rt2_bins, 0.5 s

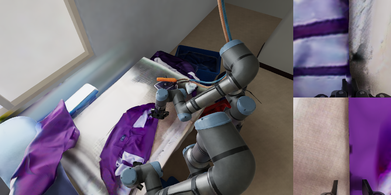R 467 34 21, 0 0 -100, 93 37 0, 37. L 336 506 24, 0 -1 -100, -100 -9 0, 9. Camera 208 532 1103, 34 -45 -83, -80 -60 -1

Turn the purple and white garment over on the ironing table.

0 128 128 128 128 129 127 254 128 128 128 128 128 128 254
